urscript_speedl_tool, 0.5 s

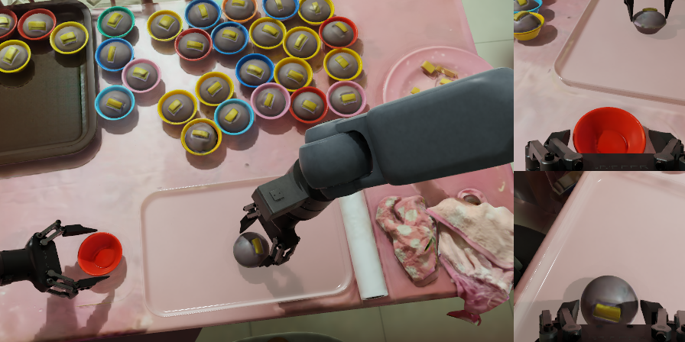R -7 884 182, -37 90 -21, -50 0 87, 66. L -270 888 172, 70 67 26, 35 0 -94, 84. Camera 915, 0 94 34, 100 0 0

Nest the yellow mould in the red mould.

speedl(in_tool([0.027, -0.003, -0.075, 0.01, 0.00, 0.00]), a=5) # right
rq_move(124) # right
speedl(in_tool([0.057, -0.010, -0.030, 0.07, -0.01, -0.06]), a=5) # left
rq_move(49) # left
